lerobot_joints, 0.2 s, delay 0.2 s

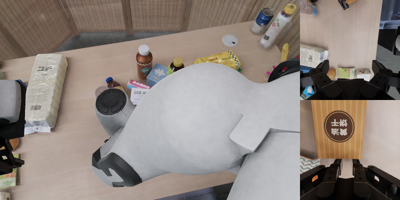R joints 47 20 -8 -142 5 164 142, 385 45 34, 5 1 -100, -46 89 -1, 19. L joints 0 -41 -1 -153 1 112 44, 332 252 324, 1 2 -100, -100 -1 -1, 85. Camera 150 -1 770, 44 -9 -89, -21 -98 0
{"right_j1.pos": 46.9, "right_j2.pos": 20.0, "right_j3.pos": -7.7, "right_j4.pos": -141.5, "right_j5.pos": 5.2, "right_j6.pos": 164.1, "right_j7.pos": 142.3, "right_grip.pos": 23, "left_j1.pos": 0.3, "left_j2.pos": -40.8, "left_j3.pos": -0.5, "left_j4.pos": -153.0, "left_j5.pos": 0.8, "left_j6.pos": 112.5, "left_j7.pos": 43.9, "left_grip.pos": 100}

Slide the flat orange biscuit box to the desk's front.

{"right_j1.pos": 46.2, "right_j2.pos": 18.4, "right_j3.pos": -6.9, "right_j4.pos": -142.9, "right_j5.pos": 6.1, "right_j6.pos": 161.0, "right_j7.pos": 141.5, "right_grip.pos": 23, "left_j1.pos": 0.3, "left_j2.pos": -40.8, "left_j3.pos": -0.5, "left_j4.pos": -153.0, "left_j5.pos": 0.8, "left_j6.pos": 112.5, "left_j7.pos": 43.9, "left_grip.pos": 100}
